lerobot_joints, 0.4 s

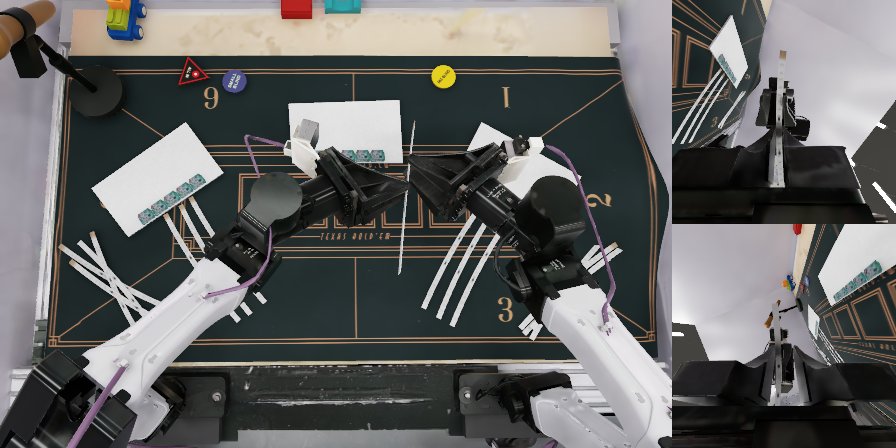R joints 12 82 38 26 -28 97, 369 -110 210, 72 64 -27, -38 3 -93, 30. L joints -37 99 55 32 23 -103, 335 -74 232, 46 -86 -21, 38 -2 93, 9. Camera 209 17 813, 12 -1 -99, -1 -100 1
{"right_j1.pos": 12.1, "right_j2.pos": 81.6, "right_j3.pos": 38.5, "right_j4.pos": 25.5, "right_j5.pos": -28.1, "right_j6.pos": 97.5, "right_grip.pos": 33, "left_j1.pos": -37.4, "left_j2.pos": 99.0, "left_j3.pos": 55.4, "left_j4.pos": 31.9, "left_j5.pos": 22.9, "left_j6.pos": -103.0, "left_grip.pos": 9}

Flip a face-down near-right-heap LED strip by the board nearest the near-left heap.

{"right_j1.pos": 8.1, "right_j2.pos": 73.3, "right_j3.pos": 34.6, "right_j4.pos": 18.4, "right_j5.pos": -31.4, "right_j6.pos": 93.5, "right_grip.pos": 33, "left_j1.pos": -37.2, "left_j2.pos": 98.3, "left_j3.pos": 54.9, "left_j4.pos": 28.9, "left_j5.pos": 21.3, "left_j6.pos": -101.6, "left_grip.pos": 1}
